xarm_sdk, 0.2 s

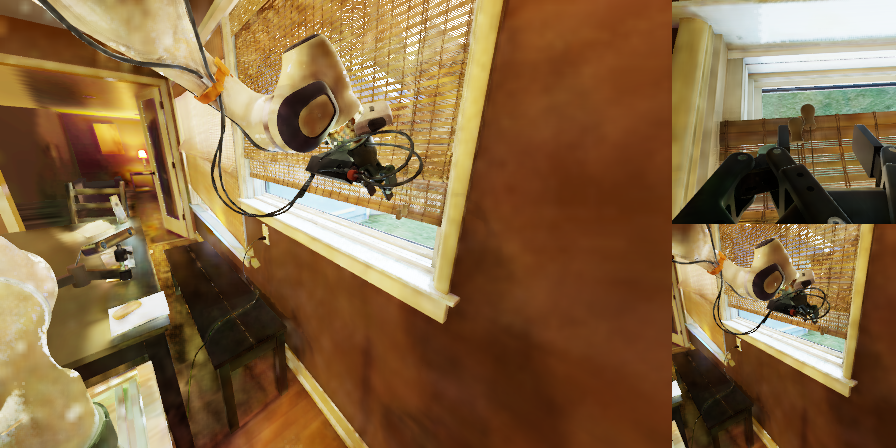R 610 -54 237, 66 -3 -75, 10 99 4, 52. Camera 130 -384 340, 67 68 -31, 71 -70 1
arm.set_servo_cartesian([610.1, -54.0, 236.6, 176.6, 41.4, 172.1])
arm.set_gripper_position(504)

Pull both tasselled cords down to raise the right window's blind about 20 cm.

arm.set_servo_cartesian([627.6, -61.7, 247.3, 179.3, 44.1, 175.0])
arm.set_gripper_position(513)
